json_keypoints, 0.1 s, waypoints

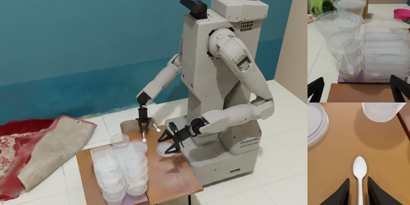R 385 -69 49, 16 68 -72, 97 -24 -1, 24. L 406 319 263, 93 2 -37, 2 -100 -1, 89. Camera 881 1503 1408, -28 -78 -56, -94 34 0
{"right": {"points": [365.8, -150.6, 135.0, 363.8, -63.9, 49.1, 406.7, -74.7, 48.7]}, "left": {"points": [294.8, 315.7, 306.6, 407.7, 264.2, 262.3, 405.2, 373.1, 263.2]}}

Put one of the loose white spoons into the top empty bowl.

{"right": {"points": [365.2, -152.9, 133.4, 364.0, -65.7, 47.9, 407.2, -76.7, 47.8]}, "left": {"points": [294.8, 315.6, 306.6, 407.8, 264.1, 262.3, 405.3, 373.0, 263.2]}}
